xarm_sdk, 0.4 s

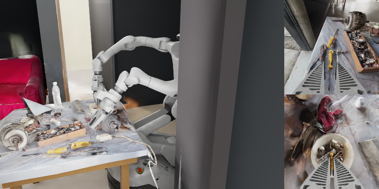R 360 -186 36, 7 23 -97, 94 -35 -1, 7. L 472 353 136, 66 9 -74, 14 -99 0, 34. Base. Camera 603 1684 800, -29 -89 -34, -95 31 0
right.set_servo_cartesian([360.3, -186.4, 36.2, -179.4, -13.8, 69.6])
right.set_gripper_position(51)
left.set_servo_cartesian([472.5, 352.5, 136.3, -179.9, -41.9, 7.8])
left.set_gripper_position(241)
base.move(0.0, 0.0, 0.0)

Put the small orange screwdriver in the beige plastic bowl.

right.set_servo_cartesian([361.9, -185.0, 36.6, -179.6, -13.9, 69.8])
right.set_gripper_position(0)
left.set_gripper_position(253)
